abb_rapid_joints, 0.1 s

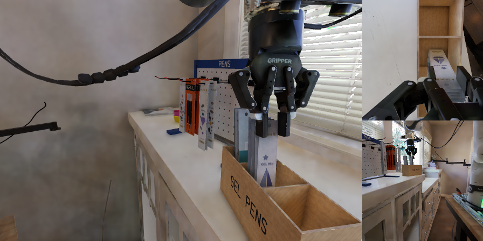R joints -25 3 -8 -105 -10 108 -85, 467 -347 176, -10 -14 -98, -83 56 0, 33. Camera 163 -463 272, 66 70 -27, 73 -68 0
MoveAbsJ [-25.0,3.0,-7.6,-105.0,-10.4,108.3,-84.6], vmax, fine, tool0;
g_MoveTo 33.5;

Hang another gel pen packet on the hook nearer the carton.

MoveAbsJ [-25.0,2.7,-7.5,-104.4,-10.4,107.3,-84.8], vmax, fine, tool0;
g_MoveTo 18.6;
